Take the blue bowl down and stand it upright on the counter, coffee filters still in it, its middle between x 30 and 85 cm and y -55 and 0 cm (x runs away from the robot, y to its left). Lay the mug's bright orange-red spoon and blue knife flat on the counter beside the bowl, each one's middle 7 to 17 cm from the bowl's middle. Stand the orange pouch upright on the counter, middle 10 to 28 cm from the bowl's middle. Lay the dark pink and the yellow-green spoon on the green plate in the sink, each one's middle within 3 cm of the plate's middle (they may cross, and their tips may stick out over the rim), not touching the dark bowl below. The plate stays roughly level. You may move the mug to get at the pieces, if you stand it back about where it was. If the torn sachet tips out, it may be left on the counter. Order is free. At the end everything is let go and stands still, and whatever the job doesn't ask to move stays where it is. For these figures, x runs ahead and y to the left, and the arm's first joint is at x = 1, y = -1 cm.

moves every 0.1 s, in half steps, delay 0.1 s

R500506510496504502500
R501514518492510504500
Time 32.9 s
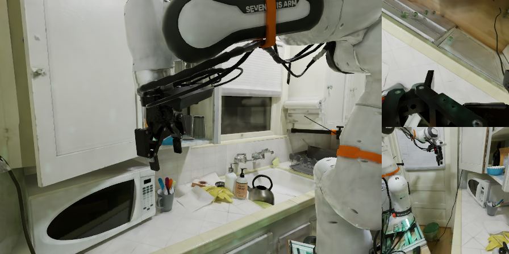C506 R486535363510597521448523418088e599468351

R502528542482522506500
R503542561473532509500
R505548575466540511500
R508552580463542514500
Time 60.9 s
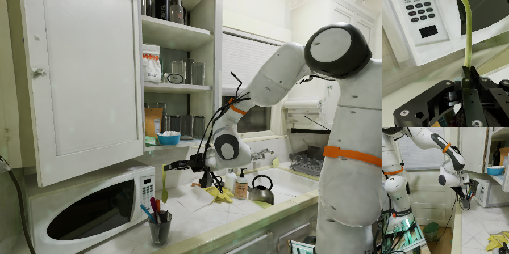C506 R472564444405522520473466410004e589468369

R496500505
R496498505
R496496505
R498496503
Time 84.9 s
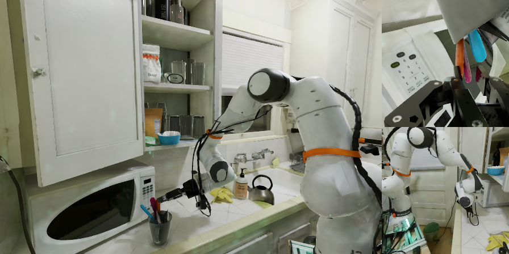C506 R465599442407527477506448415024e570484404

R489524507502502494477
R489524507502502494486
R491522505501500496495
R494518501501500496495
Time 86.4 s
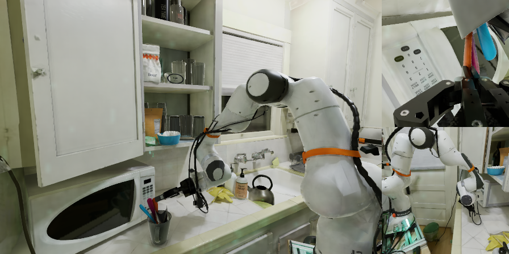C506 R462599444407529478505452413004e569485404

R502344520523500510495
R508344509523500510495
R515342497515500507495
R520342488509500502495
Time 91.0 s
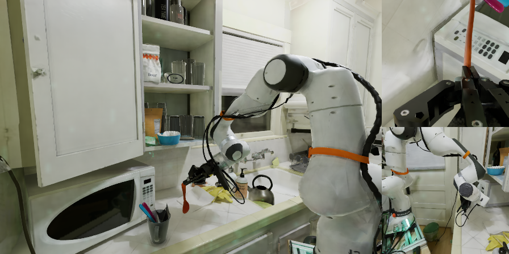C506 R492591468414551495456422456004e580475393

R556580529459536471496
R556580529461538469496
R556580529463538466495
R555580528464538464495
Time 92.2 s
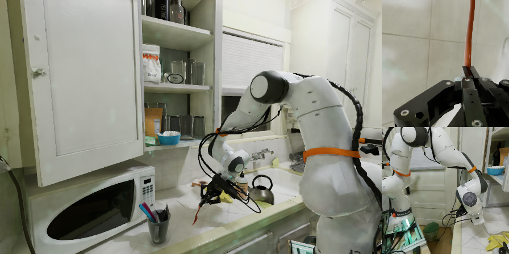C506 R512624475435576495425436514004e575484407

R505526514501510493496
R502522514502508494496
R500520513501508496496
R499520512502508497496
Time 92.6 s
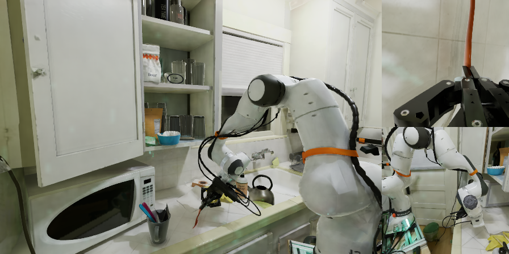C506 R512627475436576494424437515004e574486409

R500522510502508497496
R500516510504508495496
R500512510504508495496
R499506512504508495496
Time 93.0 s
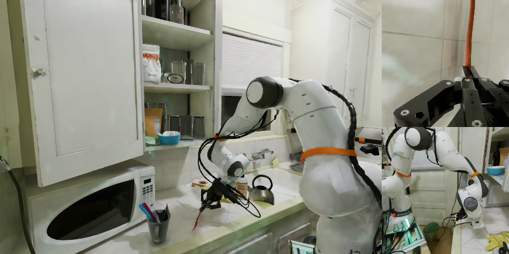C506 R512630475436577494424437516004e573488411

R499502512505508497496
R500502510505508497496
R500502510504508498496
R501502506502504497496
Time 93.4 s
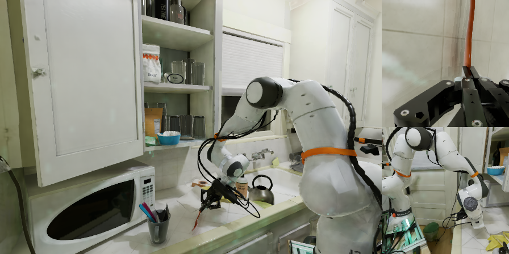C506 R512630476436577496424438517004e573488411

R502502504
hold
hold
hold
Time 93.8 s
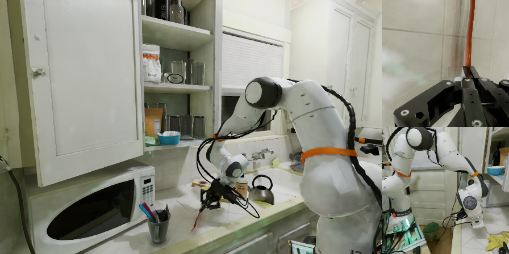C506 R512631476437578497423438517004e572488410

hold
hold
hold
hold
R498500499500500500514
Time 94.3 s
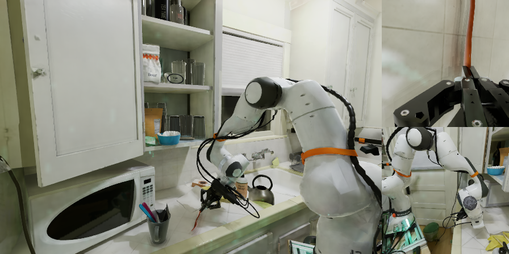C506 R512631477437578497423439517004e572488410

R500500497500500500514
R500500497500500500513
hold
hold
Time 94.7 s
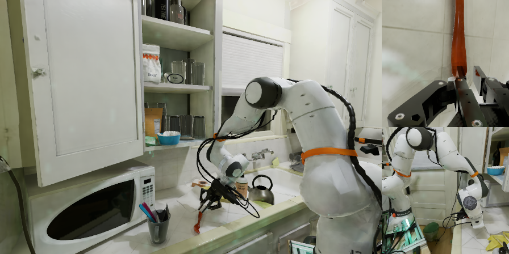C506 R512631477437578497423439517018e572488410

hold
hold
hold
hold
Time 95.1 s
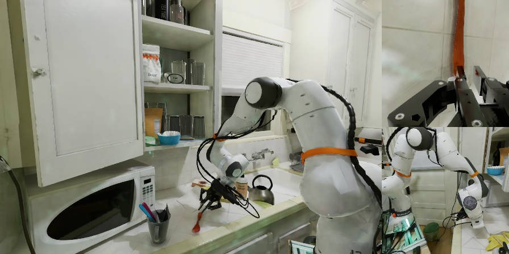C506 R512631477437578497423438517018e572488410

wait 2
R508476499
R516450500
R510420487510490500500
R503394474520478498500
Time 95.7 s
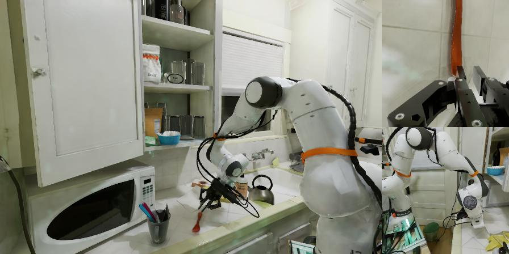C506 R512629477437578498423438516018e572487409

R491394457528468497500
R478406444535460494500
R471422437541456494500
R469436435541454494500
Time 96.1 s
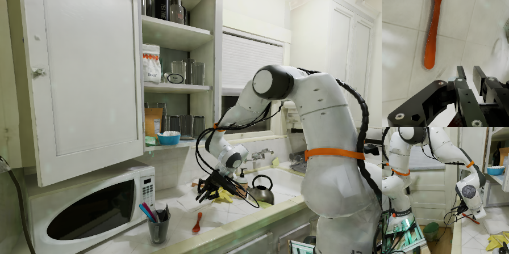C506 R508615475437578501422437498018e575480400

R468440440541456496500
R468442447541456499500
R464440452542458502500
R463438453541458506500
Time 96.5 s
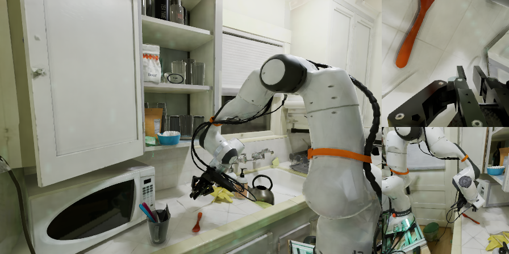C506 R501607467437578502426441468018e576476392

R459438455540458511508
R456440455540458514508
R455442457539458518510
R452444455538458520500
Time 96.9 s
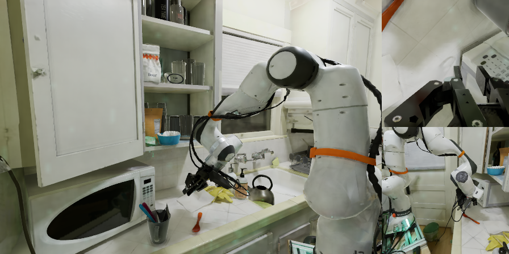C506 R493600461433574504438446443027e577473386

R449446452535456520507
R447448451535454520500
R444452448536454518500
R442454447538454517500
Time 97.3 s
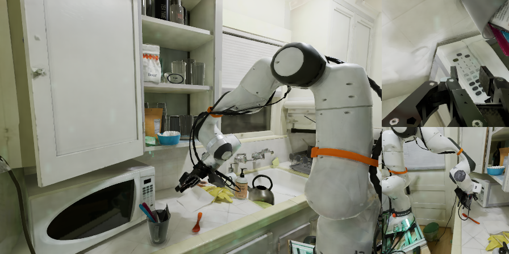C506 R485594455426567502456454423034e577472383

R442460444540454514500
R440464443540454511500
R442468447538458510500
R447472454534464509500
